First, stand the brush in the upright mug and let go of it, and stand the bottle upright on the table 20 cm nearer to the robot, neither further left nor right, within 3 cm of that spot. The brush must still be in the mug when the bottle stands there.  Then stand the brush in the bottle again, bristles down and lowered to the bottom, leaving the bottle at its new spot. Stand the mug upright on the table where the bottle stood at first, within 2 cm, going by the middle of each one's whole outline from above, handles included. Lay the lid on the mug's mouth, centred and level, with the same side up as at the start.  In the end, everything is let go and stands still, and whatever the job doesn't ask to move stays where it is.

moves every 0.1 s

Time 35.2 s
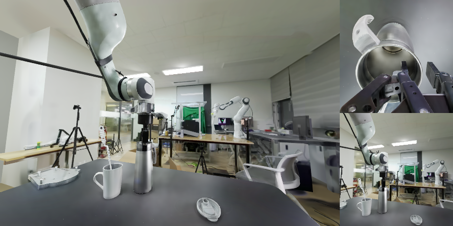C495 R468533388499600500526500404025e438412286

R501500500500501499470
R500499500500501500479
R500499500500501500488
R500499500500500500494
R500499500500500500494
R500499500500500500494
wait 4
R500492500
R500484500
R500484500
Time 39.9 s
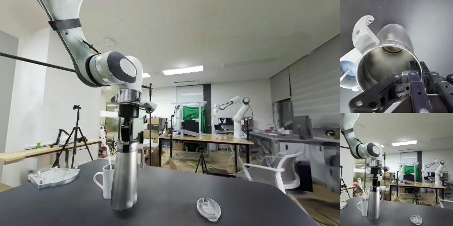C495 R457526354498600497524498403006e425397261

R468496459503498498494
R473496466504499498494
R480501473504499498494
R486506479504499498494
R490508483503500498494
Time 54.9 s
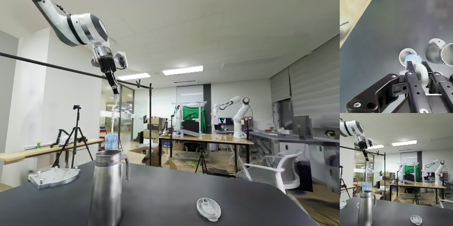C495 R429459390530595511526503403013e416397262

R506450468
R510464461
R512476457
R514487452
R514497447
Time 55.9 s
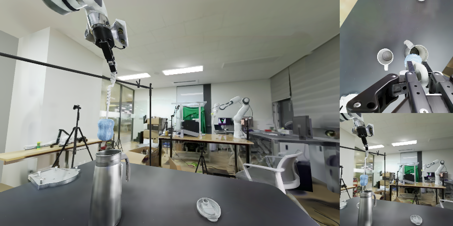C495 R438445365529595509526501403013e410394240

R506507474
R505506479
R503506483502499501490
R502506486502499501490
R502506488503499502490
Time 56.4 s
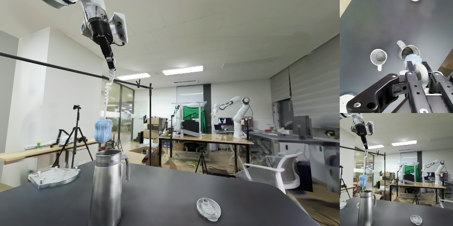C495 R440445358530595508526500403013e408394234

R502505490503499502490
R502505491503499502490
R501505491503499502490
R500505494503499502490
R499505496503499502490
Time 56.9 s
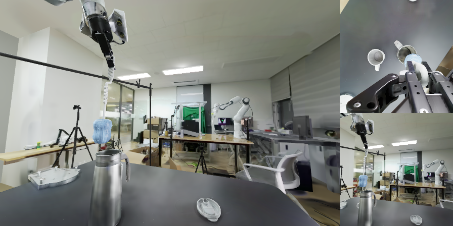C495 R441445355529595508526500403013e407394231

R498505498503499502490
R498505499503499502490
R498504500503499502490
R499503499
R500502499
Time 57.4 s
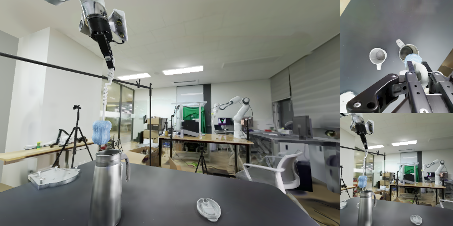C495 R441446355528596510526503404013e406394230

hold
hold
hold
hold
hold
hold
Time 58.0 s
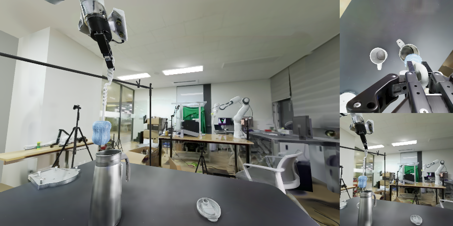C495 R441446354528595511526504404013e406395229

hold
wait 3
R507500505
R514501509
R518507512
R521511514
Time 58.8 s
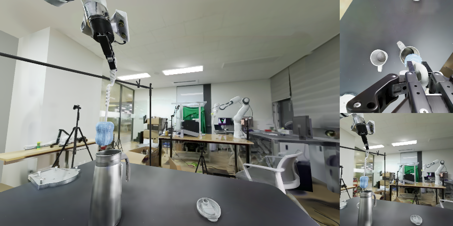C495 R444447356528595512526504404013e406394230

R516521511
R511530508
R507537504499502499490
R506541500499505498490
R507541498499514498490
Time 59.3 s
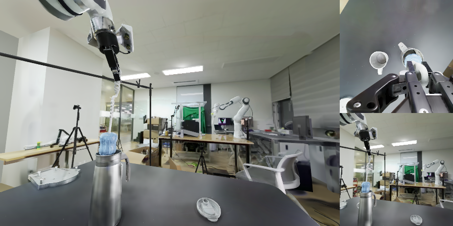C495 R447459358526596510524504403013e407394234

R508541498499522498490
R509539499499527497490
R510538500499529496490
R510538501499529496490
R510537501499530496490
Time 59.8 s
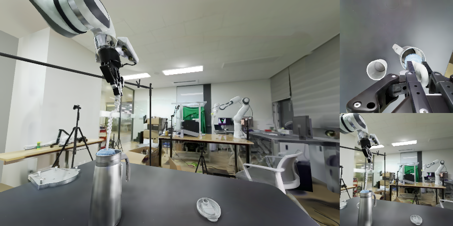C495 R448473357527596500493502400013e409394240

R510537500499530496490
R510537500498530496490
R509537499498530496490
R509536499498530495490
R508536498498530495490
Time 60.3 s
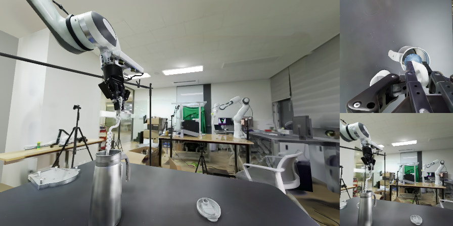C495 R450488356524596488458500409013e414394249

R508535499497530495490
R507534499497530495490
R507532499497528495490
R506522501497521495490
R506518501497518495490
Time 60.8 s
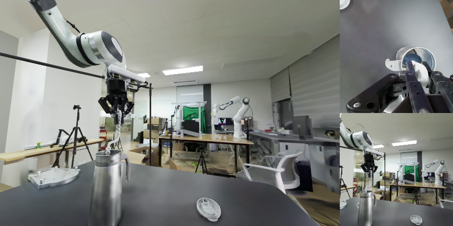C495 R451501355519596479431498428013e418395257

R506514502498517495490
R506513501498516495490
R506510501498513495490
R505509501498509496490
R505508502498506496490
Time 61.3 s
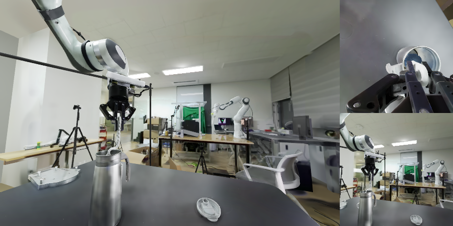C495 R451507354517595475421498439013e421397261

R505507502498504496490
R505506502498503496490
R505506503499503496490
R505506503499502496490
R506504504499501496490
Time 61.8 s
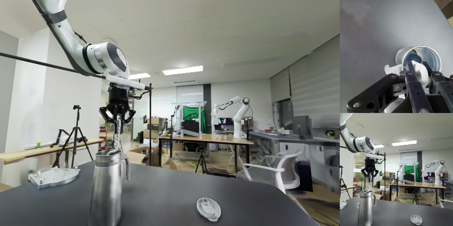C495 R451509354515595474419497441013e422397263

R506502503499501496490
R506501503499501495533
R506499503500501495533
R506499504500501495532
R506499503500501495524
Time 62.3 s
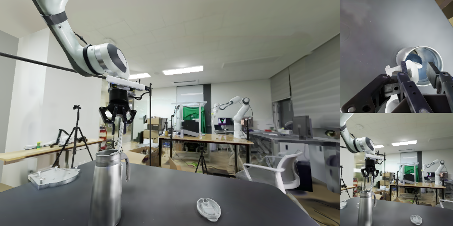C495 R452510354517595474419498442035e422397263

R504499503499501496516
R502500502499500498507
hold
hold
hold
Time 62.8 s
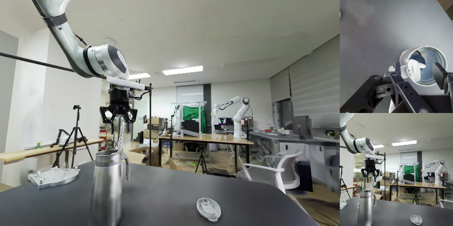C495 R452510355519595474419500442047e422398264

R500499498
R500499498
R500499498
R500499498
hold
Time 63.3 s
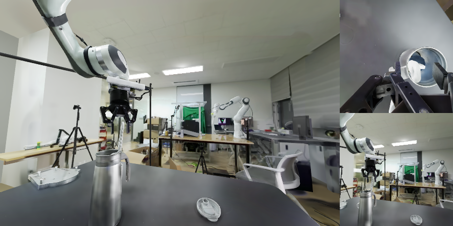C495 R453510355519594473419500442047e422398264

hold
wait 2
R499485500
R499470500
R498450502501501500500
R496435503
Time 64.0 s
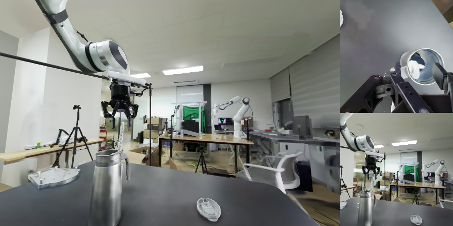C495 R453502355520594472418501443047e422397264

R487443512504506500500
R477457521506511501500
R469480529508516501500
R465498535508520501500
R464514537508523502500
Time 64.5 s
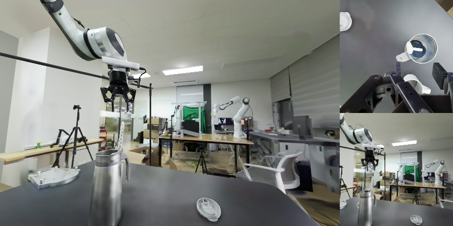C495 R447488363520595477411508456047e420397263

R465525539508525503500
R469534538508526503500
R472539537509526503500
R474542534509526503500
R475543532509526503500
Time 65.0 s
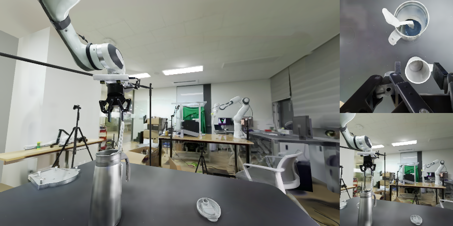C495 R438500374515597480402512485047e423401272

R477544529509525503500
R478544527509525504500
R479546525509525504500
R481547523508525504500
R482548521508524504500
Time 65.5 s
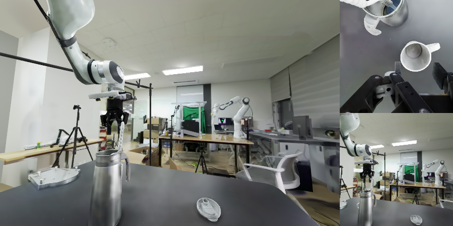C495 R432516383509599486402511515047e425406281

R482548519509524504500
R482548517509524504500
R483544515508523504500
R486534510507518504500
R488528509506515504495
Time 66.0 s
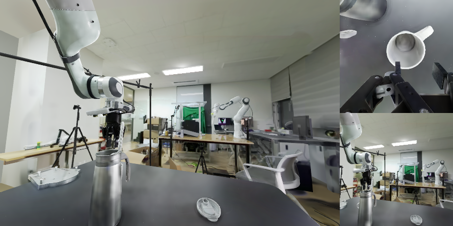C495 R427532390505600492408508539046e426411288

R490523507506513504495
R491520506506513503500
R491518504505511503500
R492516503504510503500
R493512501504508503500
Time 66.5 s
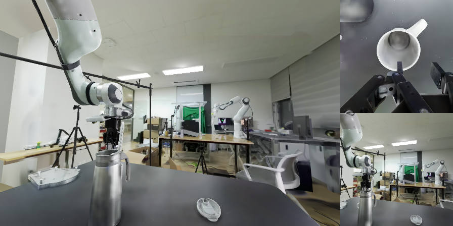C495 R426538392503600496413505550042e427413291

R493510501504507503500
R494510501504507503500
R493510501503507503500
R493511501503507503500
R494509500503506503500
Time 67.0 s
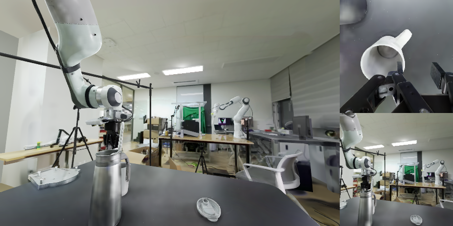C495 R425541394503600497416504555042e426415293

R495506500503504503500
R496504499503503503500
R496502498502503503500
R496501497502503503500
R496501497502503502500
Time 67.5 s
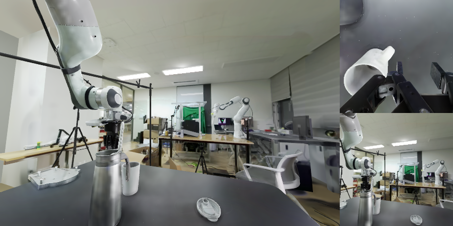C495 R424542394501600499417502556042e427415293

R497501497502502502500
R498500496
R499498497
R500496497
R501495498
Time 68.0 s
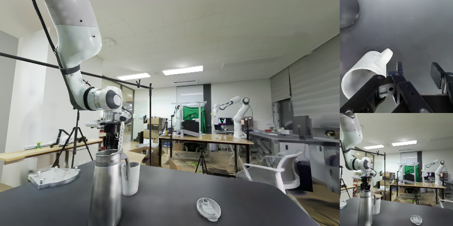C495 R423543394500600500418500558042e426415293

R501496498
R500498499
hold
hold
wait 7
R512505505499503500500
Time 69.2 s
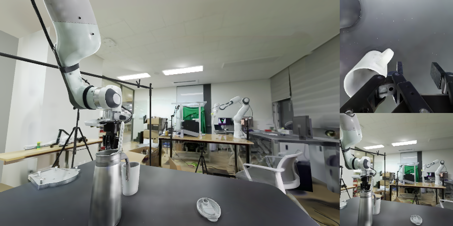C495 R424542393500600500418500558042e427414292

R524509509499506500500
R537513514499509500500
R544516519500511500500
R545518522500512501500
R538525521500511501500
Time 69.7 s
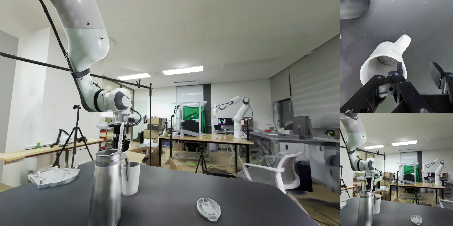C495 R437546395501600500424501565042e430417295

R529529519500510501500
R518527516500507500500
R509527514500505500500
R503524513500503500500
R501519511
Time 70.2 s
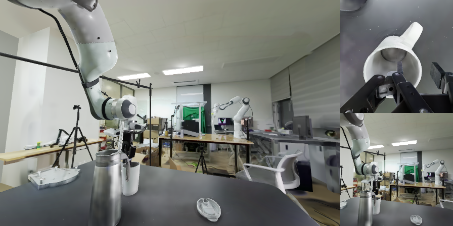C495 R443555397500600499428501569042e433423300

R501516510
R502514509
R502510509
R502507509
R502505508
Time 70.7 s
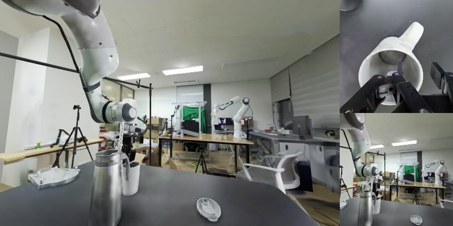C495 R443558398499600499428500570042e433425301

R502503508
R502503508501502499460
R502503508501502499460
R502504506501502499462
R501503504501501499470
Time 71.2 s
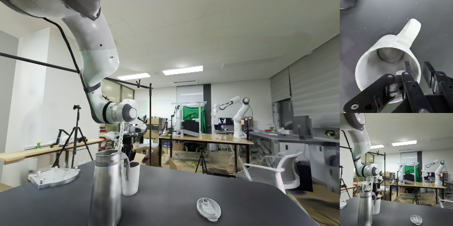C495 R443558399499600499429500571017e433426302

R501502502500500499479
R501501501500500499488
R500501501500499500491
R500501500500499500491
R500501500500499500491
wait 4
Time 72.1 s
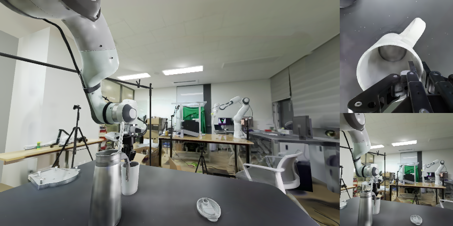C495 R443558400500600500429500571010e433427302

R500493500
R500486500
R500486500
R500487499
R500487499
R500487499
R500488498
R500489496
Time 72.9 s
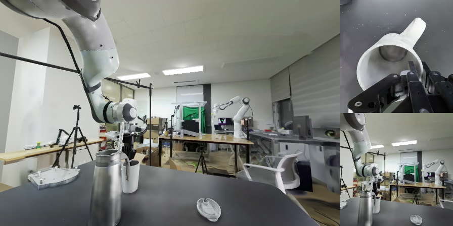C495 R443557401500600501429500571009e433426302

R500491495
R500493495
R500496495
R499499496
R499502496
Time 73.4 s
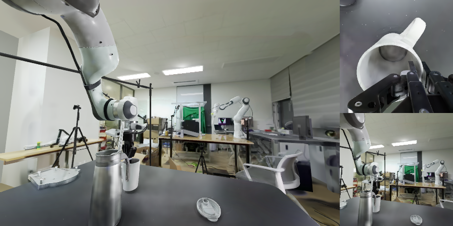C495 R444554401500600500429501571009e433425301

R499503496
R499502497
hold
hold
R500499502
